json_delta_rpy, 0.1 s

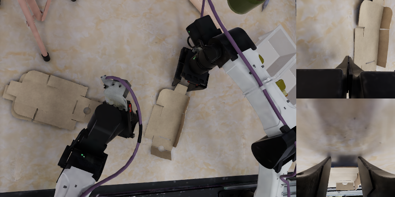R 387 -82 12, -12 4 -99, -32 -95 0, 49. L 285 74 39, 44 -66 -60, -23 -74 64, 0. Camera 302 199 703, 5 -24 -97, -1 -97 24

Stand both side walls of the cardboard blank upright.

{"right": {"position": {"x": -1.0, "y": -1.6, "z": 0.6}, "rotation": {"roll": -0.5, "pitch": 0.1, "yaw": 0.0}, "grip": 0.40}}
